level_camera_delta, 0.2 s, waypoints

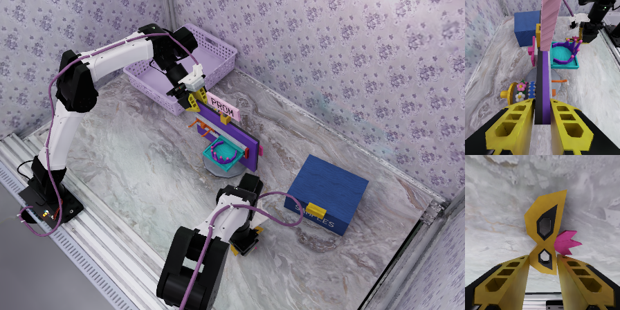R 9 1018 411, 0 100 1, 70 1 -72, 37. L -100 883 778, 57 64 -52, -67 -2 -75, 18. Camera 1057, 0 82 57, 100 1 0

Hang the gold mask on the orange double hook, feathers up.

R500490499502500499496 L500500500500500500499
